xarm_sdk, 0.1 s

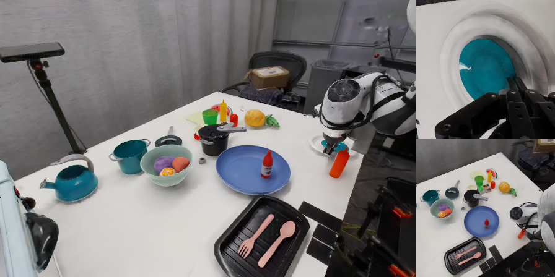R 386 -228 29, -2 -55 -83, -1 83 -55, 5. Camera 317 569 496, 56 -63 -53, -76 -65 -2
arm.set_servo_cartesian([386.3, -227.6, 28.7, -146.3, -1.1, 179.8])
arm.set_gripper_position(46)

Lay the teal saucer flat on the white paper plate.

arm.set_servo_cartesian([395.2, -231.3, 29.5, -146.2, 0.3, 180.4])
arm.set_gripper_position(157)
